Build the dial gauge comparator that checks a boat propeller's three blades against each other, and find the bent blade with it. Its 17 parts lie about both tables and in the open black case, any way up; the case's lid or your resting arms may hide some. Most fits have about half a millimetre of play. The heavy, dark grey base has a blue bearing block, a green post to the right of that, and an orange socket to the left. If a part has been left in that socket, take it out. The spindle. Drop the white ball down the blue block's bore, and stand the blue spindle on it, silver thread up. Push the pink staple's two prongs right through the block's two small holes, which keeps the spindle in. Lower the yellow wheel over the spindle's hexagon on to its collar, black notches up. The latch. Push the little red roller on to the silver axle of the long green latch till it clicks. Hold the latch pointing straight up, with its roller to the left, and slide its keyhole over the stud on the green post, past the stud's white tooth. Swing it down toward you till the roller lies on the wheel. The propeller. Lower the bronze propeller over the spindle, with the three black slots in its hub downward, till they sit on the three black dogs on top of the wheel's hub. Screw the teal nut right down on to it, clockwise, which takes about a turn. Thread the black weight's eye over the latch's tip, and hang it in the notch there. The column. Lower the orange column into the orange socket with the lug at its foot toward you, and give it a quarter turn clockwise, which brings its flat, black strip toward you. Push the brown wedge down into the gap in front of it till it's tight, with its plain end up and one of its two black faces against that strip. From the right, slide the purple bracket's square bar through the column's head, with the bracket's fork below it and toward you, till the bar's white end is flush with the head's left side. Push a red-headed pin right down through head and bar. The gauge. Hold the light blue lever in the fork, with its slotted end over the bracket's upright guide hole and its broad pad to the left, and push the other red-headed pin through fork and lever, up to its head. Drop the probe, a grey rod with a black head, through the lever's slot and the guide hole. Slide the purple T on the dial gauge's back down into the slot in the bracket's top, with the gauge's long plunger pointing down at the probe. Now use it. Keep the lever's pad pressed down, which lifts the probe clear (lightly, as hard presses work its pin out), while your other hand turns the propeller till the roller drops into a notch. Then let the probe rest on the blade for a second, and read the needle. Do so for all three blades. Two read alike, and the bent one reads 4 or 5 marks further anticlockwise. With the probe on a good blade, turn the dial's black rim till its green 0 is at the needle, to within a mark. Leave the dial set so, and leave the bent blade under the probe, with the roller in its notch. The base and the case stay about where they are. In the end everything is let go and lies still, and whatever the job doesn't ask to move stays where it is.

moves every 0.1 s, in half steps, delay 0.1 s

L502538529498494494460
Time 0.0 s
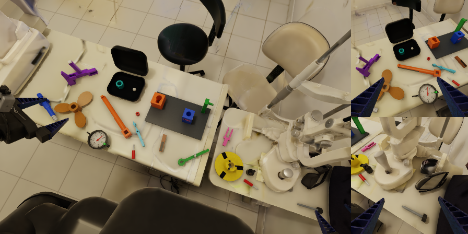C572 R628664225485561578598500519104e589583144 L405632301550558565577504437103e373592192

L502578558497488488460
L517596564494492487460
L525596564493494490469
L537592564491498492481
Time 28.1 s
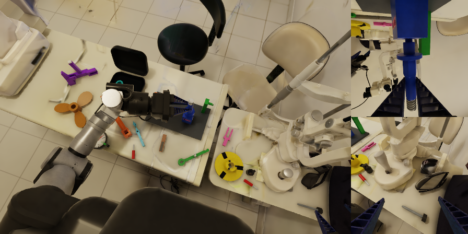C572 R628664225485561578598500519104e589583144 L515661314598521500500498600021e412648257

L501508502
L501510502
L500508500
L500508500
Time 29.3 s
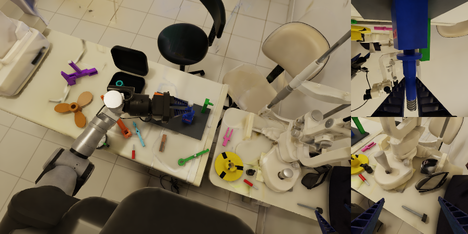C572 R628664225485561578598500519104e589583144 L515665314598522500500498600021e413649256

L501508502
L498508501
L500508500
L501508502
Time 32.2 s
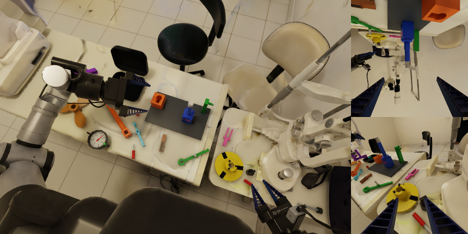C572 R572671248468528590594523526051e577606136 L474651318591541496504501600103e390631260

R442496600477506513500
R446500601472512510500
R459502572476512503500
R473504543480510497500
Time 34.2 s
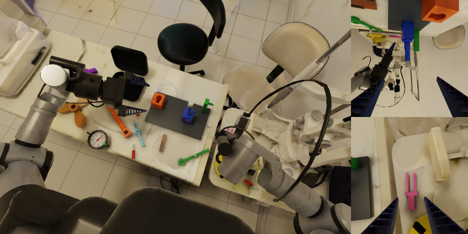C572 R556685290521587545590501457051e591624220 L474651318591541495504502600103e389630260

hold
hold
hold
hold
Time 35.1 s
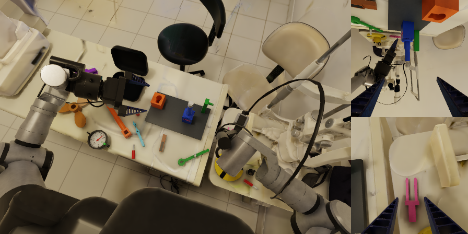C572 R558691293521587545590501456051e590625221 L474651318591541495504502600103e389630260

R505526509
R504514505500500500460
R502506499500500500460
R500502500500500500462
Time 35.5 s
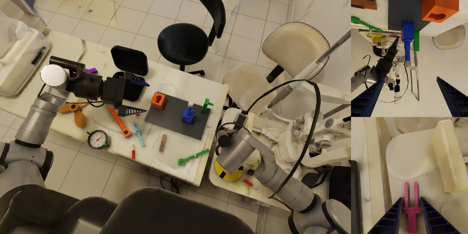C572 R559695295521587544590501455031e589626221 L474651318591541495504502600103e389630260

R500502500500500500476
R500502500500500500476
R500500500500500500476
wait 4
R498464499499502502490 L521486488514510506460
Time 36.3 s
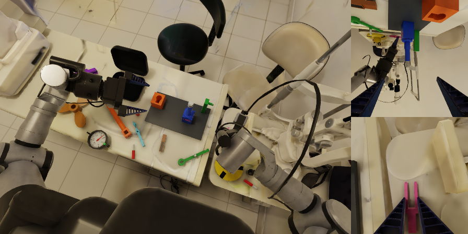C572 R559695295521587545590501456024e590626221 L474651318591541495504502600103e389630260

R498426501499502504490 L543470477530522510460
R489424514506506515490 L557460473537526512460
R481450512505510526490 L555462474537524512467
R473464508504514536490 L554462472537524512480
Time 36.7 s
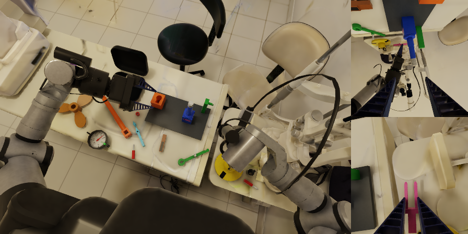C572 R557685295516589544588508452024e592622221 L482645314587549492518483597053e390627264

R472462512507516544490 L554462472537524512492
R472462512507518546490 L554460472537526512500
R474464512505518544490 L555460474534526511500
R472464510505518544490 L555462474535524513500
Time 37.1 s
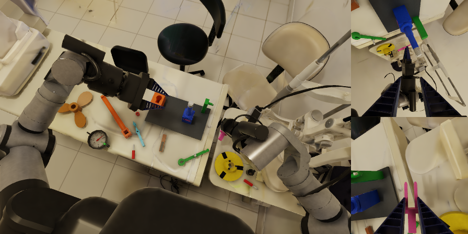C572 R550678297493588546575535444024e595622215 L493637308580559491537462585039e394622272

R474464512505520544490 L554464472537524512500
R474464512505518544490 L550464473534524511500
R474464512505518544490 L547466476530522510500
R474464512505520544490 L540472480526518509500
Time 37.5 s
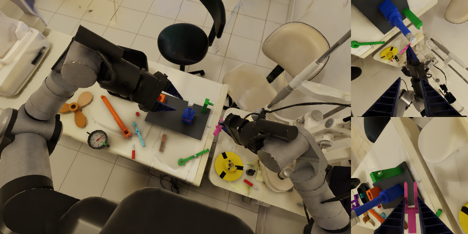C572 R544670299471581551552558437024e596624208 L503630303574567494554447566039e401616281

R472464510505518544490 L533478484521514506500
R472464510505518544490 L525484486516512506500
R474464510505518544490 L522486489514510504500
R471464508505518544490 L513492494507506502500
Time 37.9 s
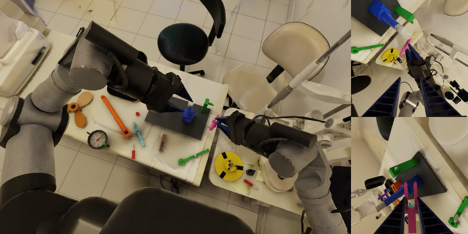C572 R538663301454567558522572435024e594629201 L509626300570572497562442553039e407611286

R472464510505518544490 L505498496
R469464509505518544490
R472464510505518544490
R471462508505516546490
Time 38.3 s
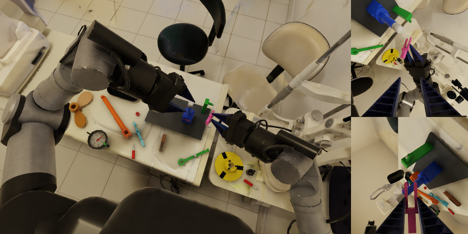C572 R532656303444548567489576436024e589637195 L510625300569572497563441551039e409610287

R471462508505518546490
R472466510505518544490
R471464508504516543490
R477470507504512534490
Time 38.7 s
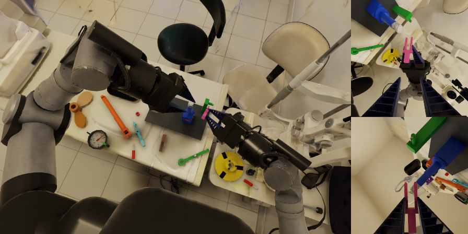C572 R526649305440527576457570442024e580645189 L510625299569572497563441551039e409610287

R480474504502510529490
R485480504502508522490
R486482502502506520490
R492488500501504512490
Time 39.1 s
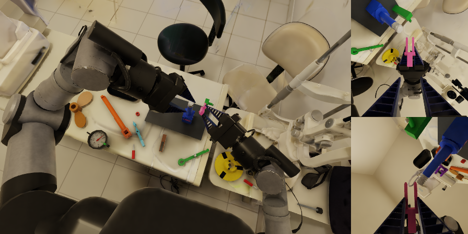C572 R523644306442514580441561447024e572650186 L510625299569572497563441551039e409610287

R496494499
R498496501
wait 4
L519520501
L538540501499498498500
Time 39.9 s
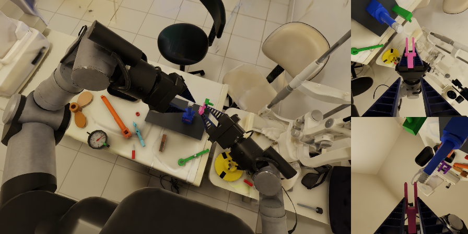C572 R522644306443512581438559448024e570651185 L511626300569572497563441550039e409611287

L539542499
L532538497
L525530499
L520524498
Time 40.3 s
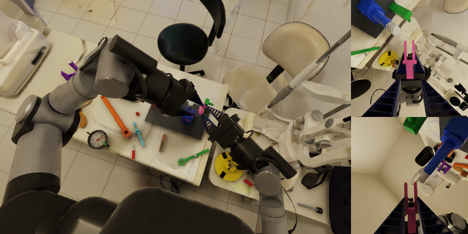C572 R522644307443512581438559448024e570651185 L518633299570572497563441551039e414615287

L517520501
L515518500
L509510502498500499461
L502504501498500499461
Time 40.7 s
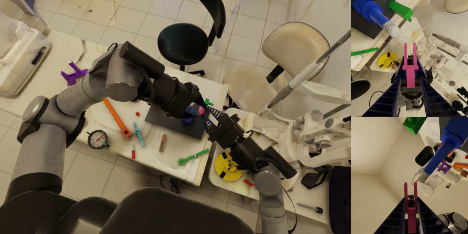C572 R522644307443512581438559448024e570651185 L521637299570572497563441551032e416617287

L500500500498498501475
L500500500500498500487
L500500500500500500487
L500500500500500500487
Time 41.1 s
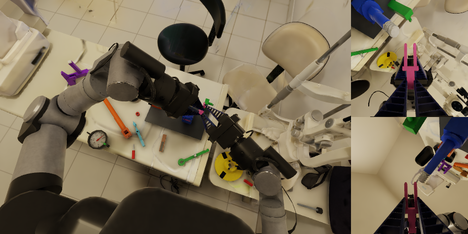C572 R522643307443511581438559448024e570651185 L522637299570571497562441552014e416617287

hold
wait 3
R500500500500500500514
R500500500500500500513
R500500500500500500511
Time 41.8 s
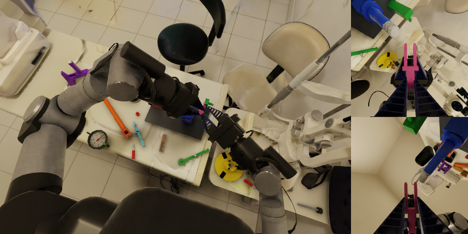C572 R522643307443511581438559448030e570651185 L522637299570571497562441552014e416617287

hold
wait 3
R522496469
R544492437
R539502447502500493500 L480476523507518494490
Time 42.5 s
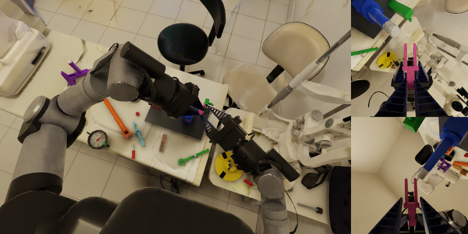C572 R524642302442511581438559448036e571650183 L522637299570572497562441552014e416617287

R519506472504498486500 L459454545513536488490
R505510482511492474500 L449446569517536487490
R501516483519490463500 L449452567520534490490
R500520485520488461500 L459490560527518507490
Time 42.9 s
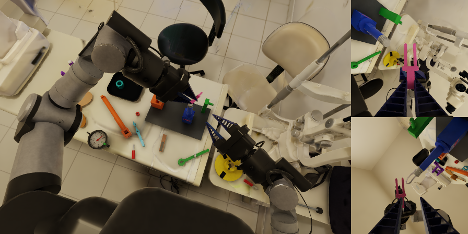C572 R528644296441514580449571450036e573647176 L514629307573567486568432528014e415613288

R499520484519488459500 L469524553531502520490
R500520485519488459540 L475552528535498527490
R498518486519488459540 L475560516536496529490
R498518486519488459540 L472570496534498532490
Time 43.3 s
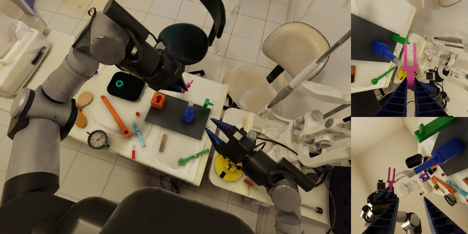C572 R527648293439520577478588459058e576646176 L507635317562579501578438512014e414608289

R496518485521488458535 L467578487534500532490
R496518485519488459523 L466582477534502532490
R497520482518488461510e521482492 L464582469532504532490
R498516486516490468500 L459582460534508532490
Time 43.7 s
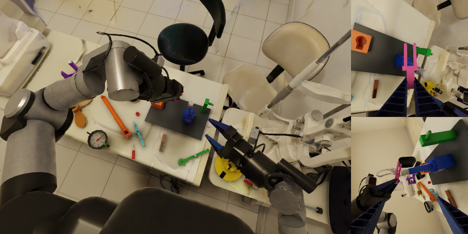C572 R527651290440527575509596473102e579644175 L500650315543587523590456499014e411610288

R499514488511494474500 L458582456534510532490
R497510490508494479500 L459582443532516530490
R498510492508494483500 L463580436533520528490
R499508496504498491500 L469578428530524525490
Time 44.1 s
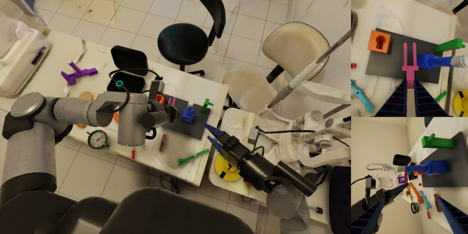C572 R526653288441531575527595482103e581641174 L492666308526586544596479484014e411615286

L477574421528526523490
L505558430522518517490
L529544435514512513490
L553524453510508505490e590526503
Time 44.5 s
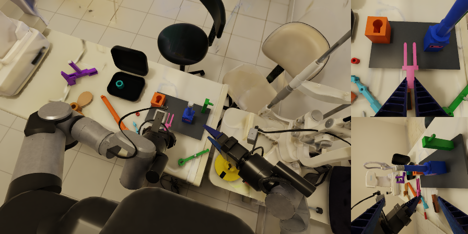C572 R526654288441532575530594483103e581641174 L490679294521579557595497469014e418624283

L564514463507504502490e598506509
L555510482507502502490
L541512492
L524514503
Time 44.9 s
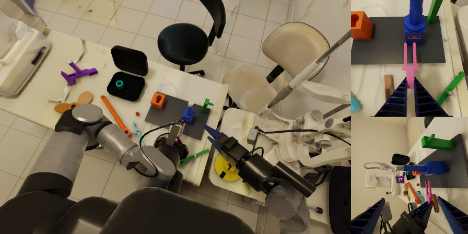C572 R526654288442532575530594483103e581641174 L501682287522577560594500466014e434627284

L515516508e517484510
L508518512e510478514
L505518517
L501512512
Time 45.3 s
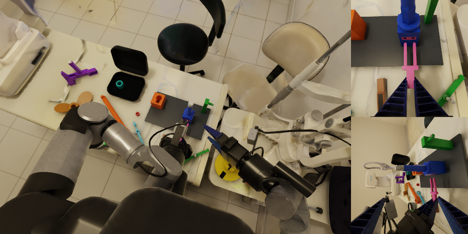C572 R526654288442532575530594483103e581641174 L504686289522577560594500466014e437626285

L500504506
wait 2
L498498501
L500498500501502498490
L501498502
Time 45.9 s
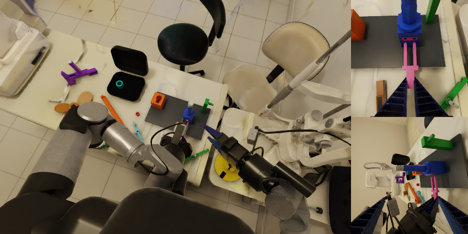C572 R526654288442532575530594483103e581641174 L504687290522577560594500466014e437625285

L501500504e507480510
L501500504e510474514
L503496510
L502500508
